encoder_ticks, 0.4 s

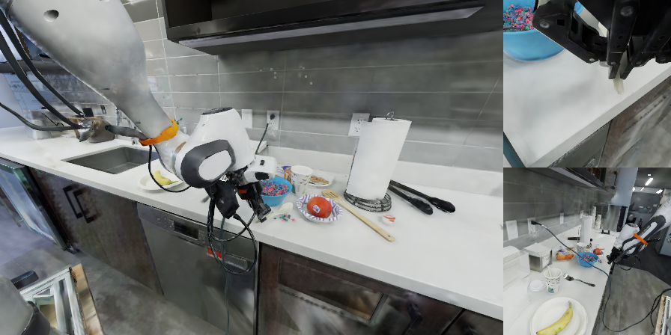R joints -11 1 -5 -148 -9 170 12, 510 -143 48, 32 -13 -94, -35 -94 1, 9. Camera 165 -393 402, 70 59 -40, 65 -76 1
1919,2061,1993,362,1946,3983,2182,9

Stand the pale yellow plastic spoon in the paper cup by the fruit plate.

1946,1958,2018,420,1996,3800,2184,0
